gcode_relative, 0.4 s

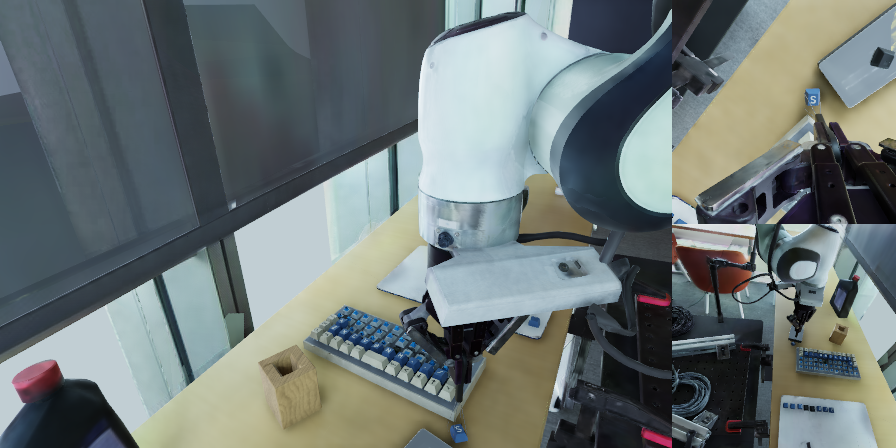R 462 215 108, 0 -1 -100, 74 67 0, 8. Camera 352 557 450, 56 -72 -41, -81 -57 -9

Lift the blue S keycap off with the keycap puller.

G91 G1 X-0.3 Y0.1 Z0.0 A0.0 B0.0 C0.0 S0.2
